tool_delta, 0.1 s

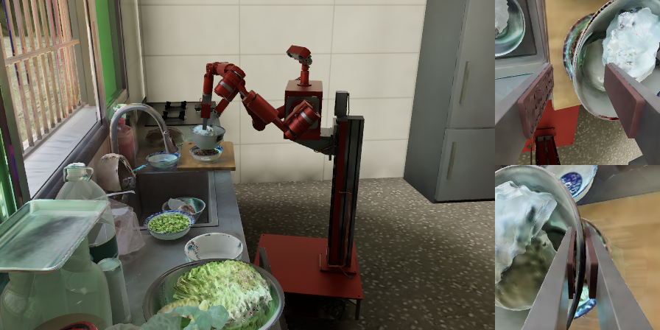R -219 603 2231, -61 73 -33, -10 33 94, 6. L -206 538 2043, -13 93 35, -2 -36 93, 40. Base. Head 31 46. Camera 784, 0 34 94, 100 0 0

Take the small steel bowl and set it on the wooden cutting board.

R500508496501500500494 L498493500501499500499 B500500500 E500499
